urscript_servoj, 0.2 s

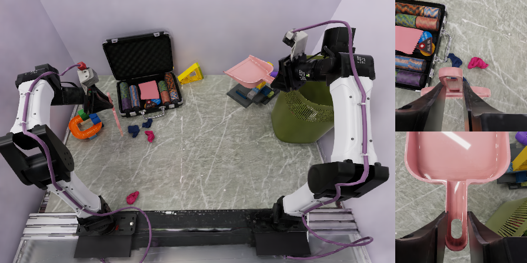R joints -7 92 110 -67 -36 -32, 373 -267 344, 61 52 -60, 64 -77 -3, 26. L joints 21 103 95 -74 65 81, 378 301 234, 38 -83 -42, -91 -41 -1, 22. Camera -124 7 858, 52 -3 -86, -2 -100 2
servoj([-0.1231, 1.5988, 1.9263, -1.1777, -0.6336, -0.5579]) # right
rq_move(180) # right
servoj([0.3663, 1.7961, 1.6572, -1.2830, 1.1304, 1.4166]) # left
rq_move(192) # left

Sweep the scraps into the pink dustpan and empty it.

servoj([-0.0762, 1.6244, 1.8133, -1.0842, -0.7541, -0.6956]) # right
rq_move(255) # right
servoj([0.3648, 1.7990, 1.6562, -1.2855, 1.1280, 1.4150]) # left
rq_move(255) # left
